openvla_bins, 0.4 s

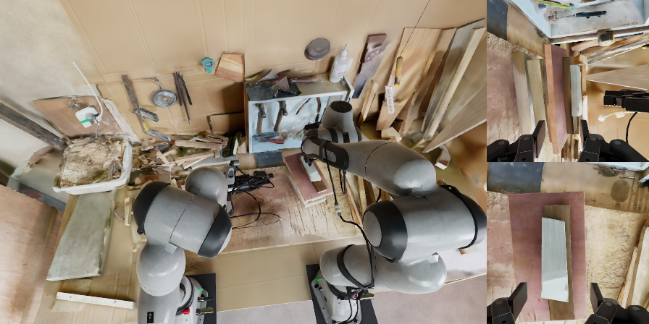R 325 0 1142, 3 51 86, 96 -24 11, 75. L 115 73 1151, 91 -14 39, 25 -56 -79, 44. Camera 1174, -2 -55 -83

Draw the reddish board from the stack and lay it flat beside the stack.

125 136 147 122 127 125 211 167 132 150 127 153 116 126
